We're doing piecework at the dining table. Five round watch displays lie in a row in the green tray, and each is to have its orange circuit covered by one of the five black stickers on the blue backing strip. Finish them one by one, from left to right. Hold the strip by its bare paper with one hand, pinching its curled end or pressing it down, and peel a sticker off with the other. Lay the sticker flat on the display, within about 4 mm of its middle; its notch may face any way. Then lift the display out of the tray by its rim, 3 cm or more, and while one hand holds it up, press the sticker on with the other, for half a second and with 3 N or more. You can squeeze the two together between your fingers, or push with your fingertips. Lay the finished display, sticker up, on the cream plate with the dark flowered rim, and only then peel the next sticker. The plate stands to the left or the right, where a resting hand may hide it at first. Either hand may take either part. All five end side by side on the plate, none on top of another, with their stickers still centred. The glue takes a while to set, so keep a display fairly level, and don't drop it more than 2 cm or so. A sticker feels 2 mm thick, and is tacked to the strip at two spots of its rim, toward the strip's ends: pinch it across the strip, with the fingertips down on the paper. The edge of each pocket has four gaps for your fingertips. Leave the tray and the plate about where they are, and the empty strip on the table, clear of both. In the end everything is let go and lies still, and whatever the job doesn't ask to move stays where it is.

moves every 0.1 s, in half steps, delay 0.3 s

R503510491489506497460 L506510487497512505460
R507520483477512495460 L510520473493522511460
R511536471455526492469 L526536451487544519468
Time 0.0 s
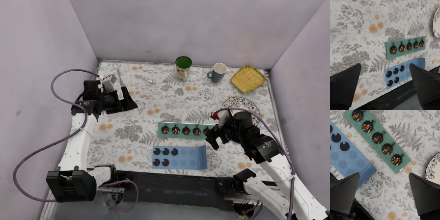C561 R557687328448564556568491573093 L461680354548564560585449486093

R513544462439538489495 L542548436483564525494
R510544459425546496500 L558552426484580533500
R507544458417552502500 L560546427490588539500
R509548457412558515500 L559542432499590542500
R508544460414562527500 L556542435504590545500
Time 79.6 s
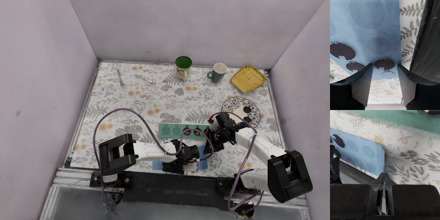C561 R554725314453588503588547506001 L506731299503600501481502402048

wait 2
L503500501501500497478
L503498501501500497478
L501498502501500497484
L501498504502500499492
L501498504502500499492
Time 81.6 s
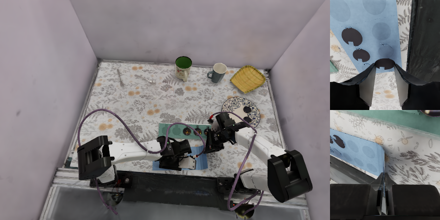C561 R554724314453588503588547507001 L505721300524597499482503402036

L498500494496502495490
L498498494496502495490
L497498492
L496500493
L496498495
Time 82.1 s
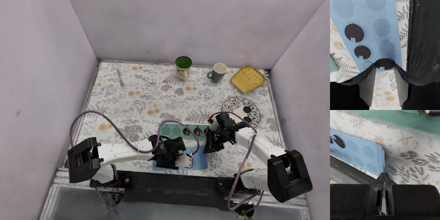C561 R554724314453588503588547507001 L504720300530595498482504402036

L499498496
hold
hold
hold
hold
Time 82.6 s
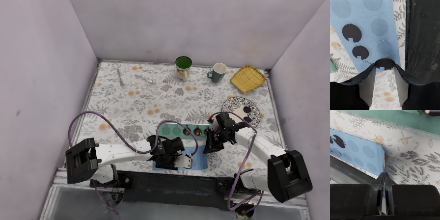C561 R554724314453588503588547507001 L504719299532595496481503402036

R499500498499500498540
R501500497499500498540
R502500499499502498540
R502500499500502500514
R510490492497500499510 L507500515499498504490
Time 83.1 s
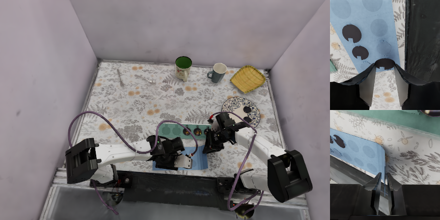C561 R554724314453588503588547507039 L504719299532595496481502402036

R518482484492498496500 L516500528501496508490
R540464493495494491500 L537502566502494518490
R561448511502494487500 L561498596503492527490
R594450553508494472500 L578494620504490530490
R618464575510494459500 L574496627505490534490
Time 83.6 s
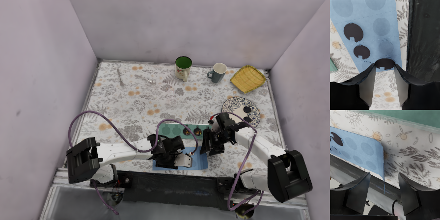C561 R556723311455589498589545504053 L505720302529595496483501401036

R636480592504496450500 L562496616505492534490
R646494597499496446500 L551496608504492537490
R640496591497498448500 L542498594503494533490
R630494587499498452500 L537500587504494530490
R607492570499498460500 L531512574504496524490
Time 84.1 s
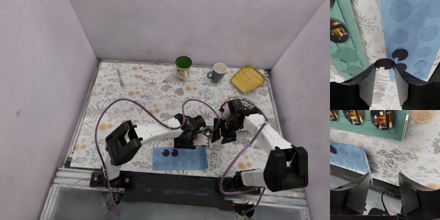C561 R572716327470595505596529503053 L523720324519598499490501400036

R590492556497498467500 L528522566504496520490
R566494535496496476500 L509534541502498518490
R549496522496496482500 L494540521499500517490
R534496508496496489500 L480534504497502518490
R523496501497498491500 L481524500497502516490
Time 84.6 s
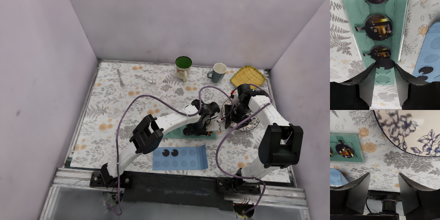C561 R592715345495600506600505501053 L538723343512599503495504400036

R519496500498498494500 L485516501500502513490
R516498499 L488510502499500511490
R515498499 L491506503501500508490
R513498502 L491504505501500508490
R511498501 L491504505503500508490
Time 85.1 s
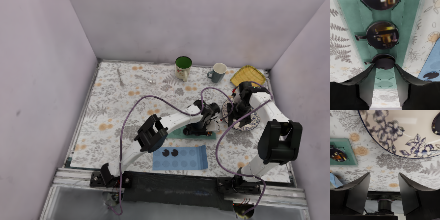C561 R594715346498600505600502501053 L536728342507600501494501400036

R507498502 L491504505503500508490
L492504503503500508490
L494504502
hold
hold
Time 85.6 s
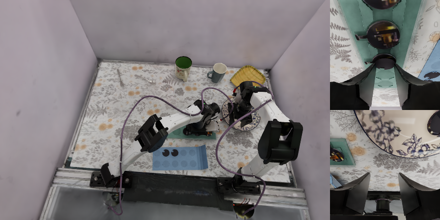C561 R596714346499600505600501502053 L536728343505600501494502400036

hold
hold
hold
hold
L504498499
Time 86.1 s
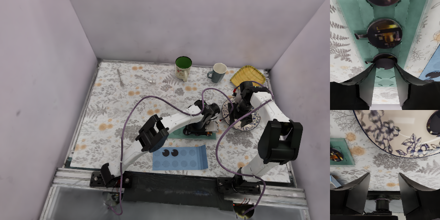C561 R596714346500600504600500502053 L535728343503600502494502400036

L504496499
L504496499
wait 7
L500502500
L502504499
L501504497
L501506497
L501506497
L501506497
L501506497
L499506498
L501506497
L501506497
L499506498
L499506498
L499506496
L497504497
L497504497
L497504497
hold
hold
hold
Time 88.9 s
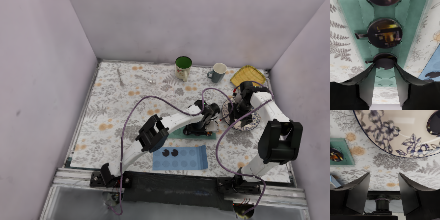C561 R596714346500600504600500502053 L535729343503600502494502400036

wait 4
L502496499
L504496499
L504496499
L506496500
L507496502
L507496502
L507496502
L507498502
L507496502
L505498503
L503498501
hold
